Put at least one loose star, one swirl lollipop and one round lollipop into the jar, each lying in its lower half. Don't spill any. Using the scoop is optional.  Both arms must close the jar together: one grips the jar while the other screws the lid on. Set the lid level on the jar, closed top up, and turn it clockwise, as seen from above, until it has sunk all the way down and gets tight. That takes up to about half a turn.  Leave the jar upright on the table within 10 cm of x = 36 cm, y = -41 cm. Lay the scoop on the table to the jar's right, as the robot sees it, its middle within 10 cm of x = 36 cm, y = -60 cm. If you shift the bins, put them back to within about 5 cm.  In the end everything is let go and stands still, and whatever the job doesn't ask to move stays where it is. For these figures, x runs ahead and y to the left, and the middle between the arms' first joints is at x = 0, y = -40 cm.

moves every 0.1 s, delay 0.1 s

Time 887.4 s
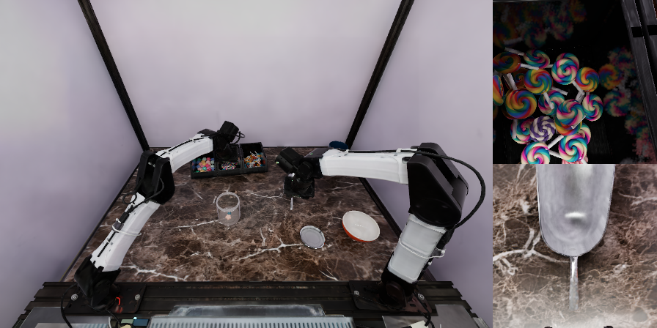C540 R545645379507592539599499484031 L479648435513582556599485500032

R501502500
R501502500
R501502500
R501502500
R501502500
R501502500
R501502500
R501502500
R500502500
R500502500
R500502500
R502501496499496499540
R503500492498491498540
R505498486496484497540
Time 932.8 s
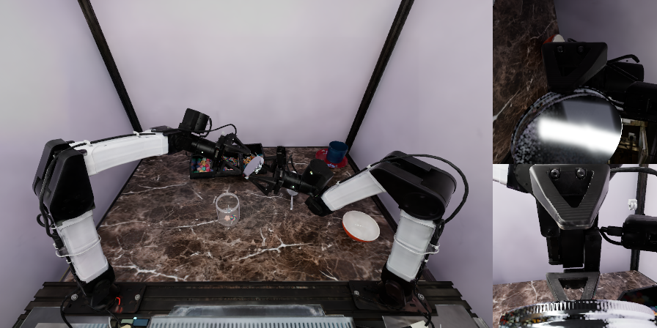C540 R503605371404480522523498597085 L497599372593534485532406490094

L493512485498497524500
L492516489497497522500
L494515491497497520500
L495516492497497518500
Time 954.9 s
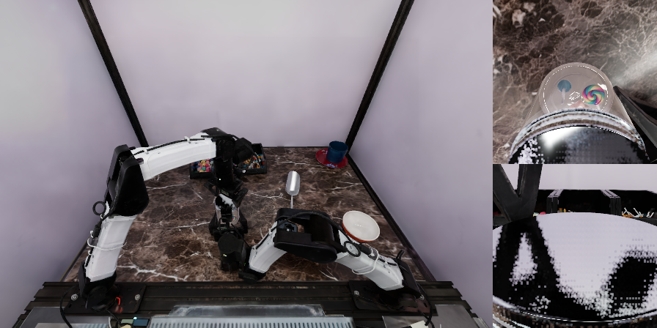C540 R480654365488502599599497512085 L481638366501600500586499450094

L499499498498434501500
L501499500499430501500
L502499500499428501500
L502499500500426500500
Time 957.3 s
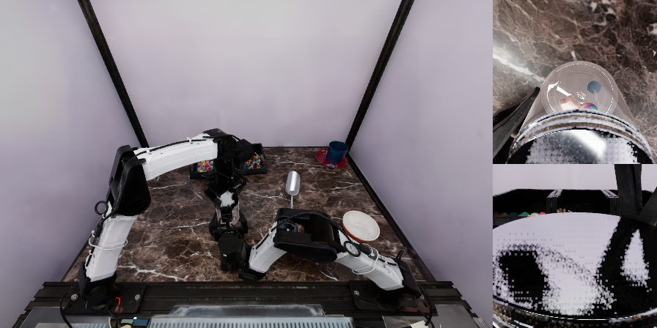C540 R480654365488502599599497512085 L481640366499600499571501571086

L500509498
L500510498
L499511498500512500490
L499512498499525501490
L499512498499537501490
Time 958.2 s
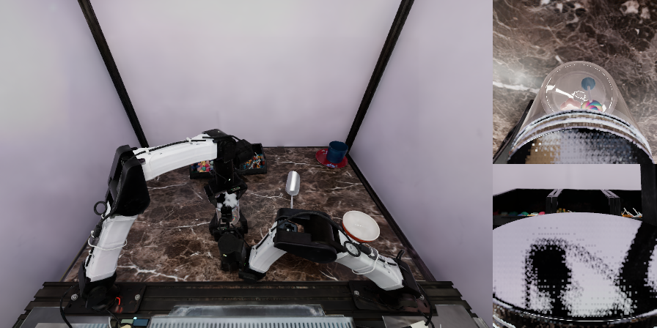C540 R480654365489502599599497512085 L481640366499600500591501540086

L498516498499553502490
L498517498499553502490
L498518498499553502490
L498519498499553502490
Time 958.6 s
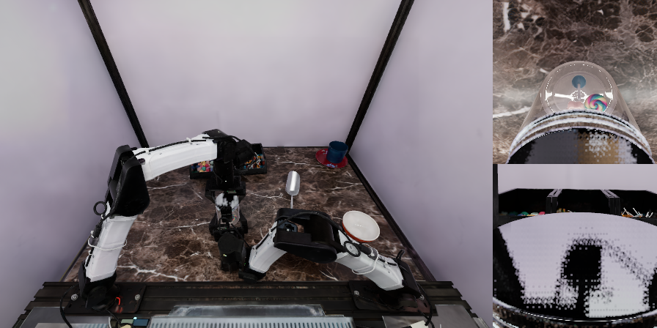C540 R480654365489502599599497512085 L480640366499600500600501497086

L498517498499553502490
L498516498499547502490
L498516498498534502490
L498517498498522502490
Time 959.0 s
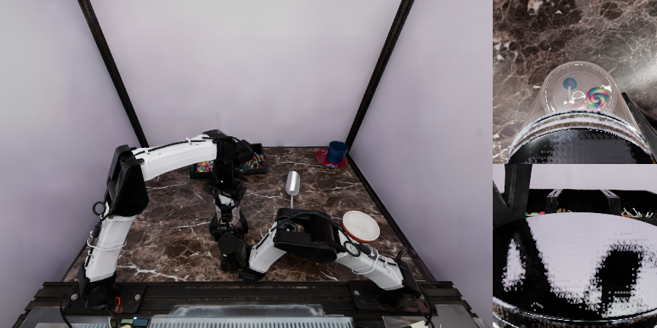C540 R480654365489502599599497512085 L480640366500600501589501454086

L498517498498515501490
L498517498498510501490
L500500500500500500490
L500500500500500500490
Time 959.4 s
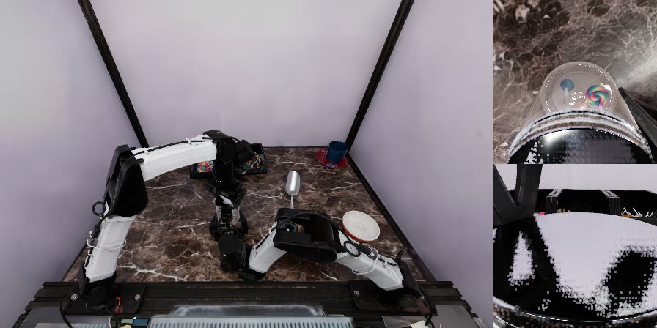C540 R480654365489502599599497512085 L480640366500600501586501448086

hold
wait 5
L501501501500500500514
L501501501500500499510
L501501501500500500509
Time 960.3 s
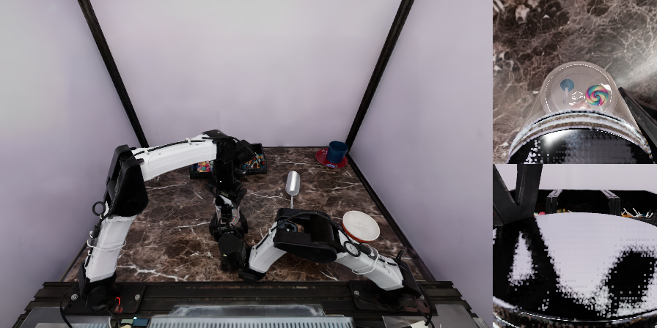C540 R480654365489502599599497512085 L480640366499600501586501448090

L501498501
L501496501
L501495501
L501492501500499499500
L500488501499498499500
L500489501499483499500
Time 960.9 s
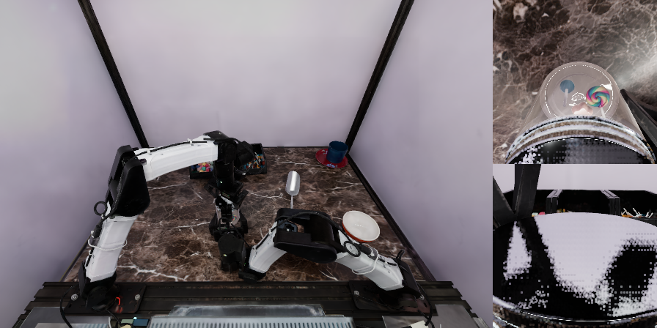C540 R480654365489502599599497512085 L481640366499600501586501448094

L499494500498468499500
L497500498498456500500
L497501499498449501500
L497501500498445501500
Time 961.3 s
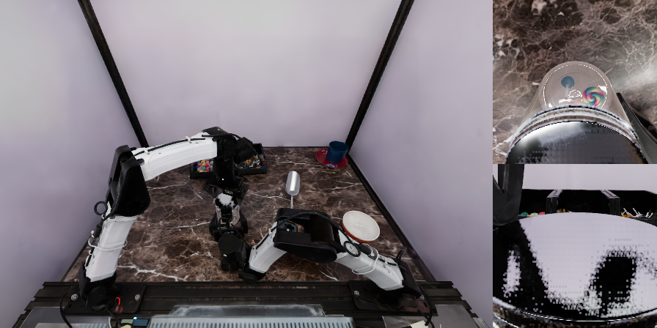C540 R480654365489502599599497512085 L481638366500600501596500471094

L497501500499443501500
L498504500499457500500
L498506500499472500500
L498507501500486500500
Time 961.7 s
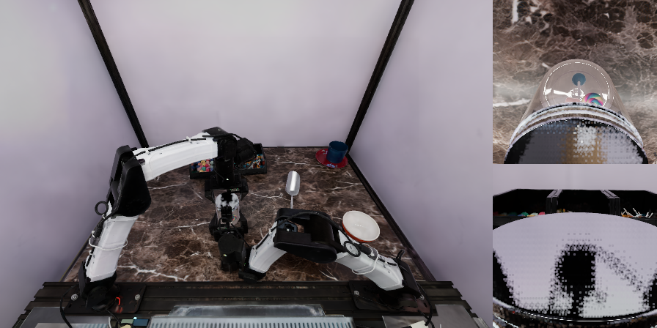C540 R480654365489502599599497511085 L481638366500600500599500517094

L497507500499492501500
L497506500499496501500
L497504500
L497504500
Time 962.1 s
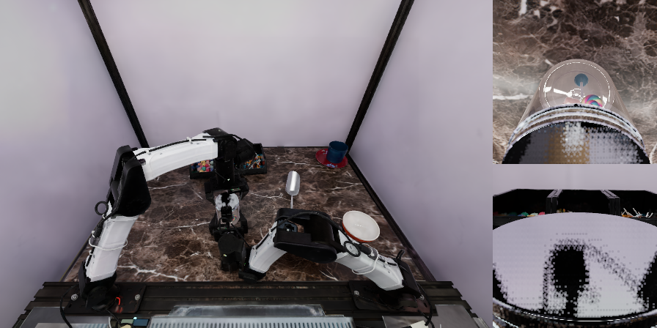C540 R480654365489502599599497511085 L481639366499600500597501525094

L497504500
L497504500
L497504500
L498502501
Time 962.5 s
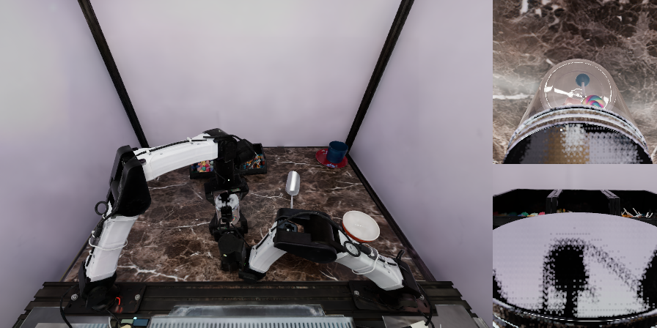C540 R480654365489502599599497511085 L481639365499600499597501526094

hold
hold
L500500500500500500460
L500500500500500500460
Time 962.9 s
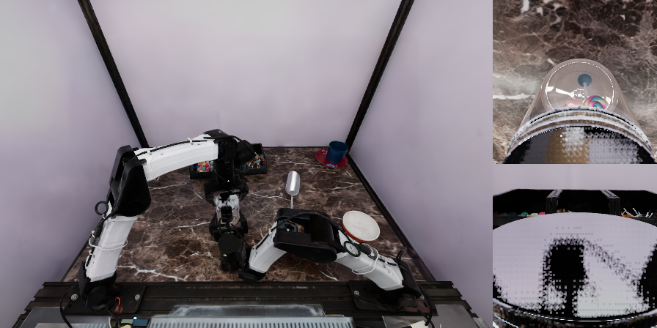C540 R480654365489502599599497511085 L481640365499600499597502526090

L500500500500500500460
L500500500500500500460
L500500500500500500460
hold
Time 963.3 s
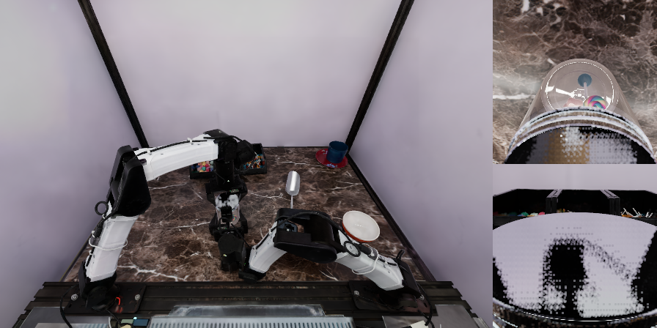C540 R481654365489502599599497511085 L481640365499600499597502526086

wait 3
L499502500
L498506499500499500490
L498507500
L498508499
L499508500500511500490
L499509500500523501490
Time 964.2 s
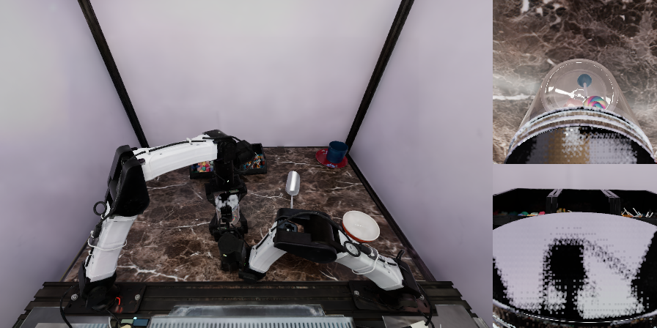C540 R480654365488502599599497512085 L481640365499600500597501526086

L499509500500534501490
L499510500500543501490
L499510500500549501490
L500500500500500500490
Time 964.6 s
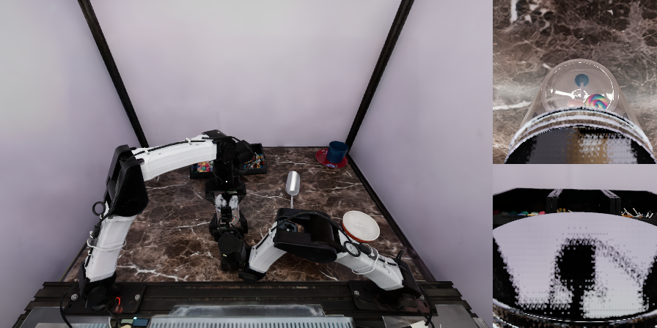C540 R480654365488502599599496512085 L480640365500600500600500508086

L500500500500500500490
L500500500500496500490
hold
hold
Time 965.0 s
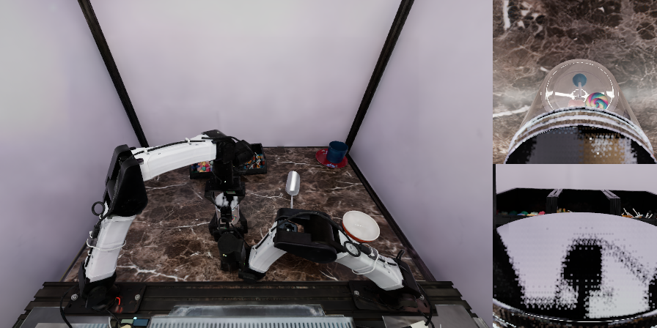C540 R480654365489502599599496511085 L480640365500600500600500502086

L500500500500503500490
L500500500500507500490
L500500500500510500490
L500500500500513500490
L500500500500514500490
L500500500500515500490
L500500500500514500490
L500500500500513500490
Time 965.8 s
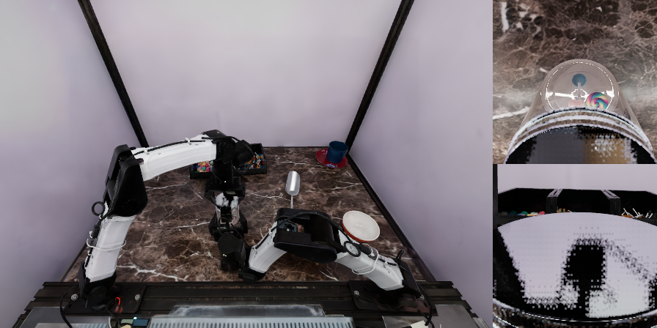C540 R480654365489502599599496511085 L480640365500600500600500500086

L500500500500512500490
L500500500500511500490
L500500500500510500490
L500501500500509500490
